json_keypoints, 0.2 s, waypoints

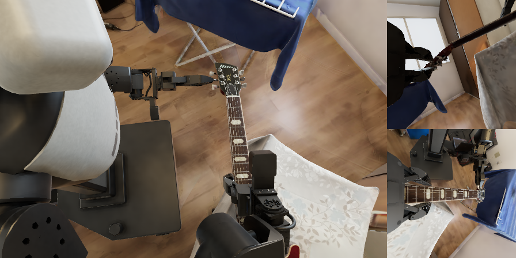R 383 -138 28, 4 50 -86, 100 -8 0, 51. L 349 198 -49, 100 -9 1, 4 33 -94, 18. Camera 241 -220 749, 4 30 -95, 99 -13 0
{"right": {"points": [378.3, -198.3, 131.8, 347.1, -135.4, 28.2, 418.0, -140.9, 27.9]}, "left": {"points": [229.3, 209.6, -49.7, 349.5, 204.7, -66.4, 348.0, 192.2, -30.9]}}

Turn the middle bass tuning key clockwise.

{"right": {"points": [378.5, -198.5, 131.7, 367.4, -137.0, 28.1, 397.7, -139.3, 27.9]}, "left": {"points": [228.5, 210.1, -51.7, 349.1, 210.2, -75.2, 347.0, 189.9, -26.6]}}
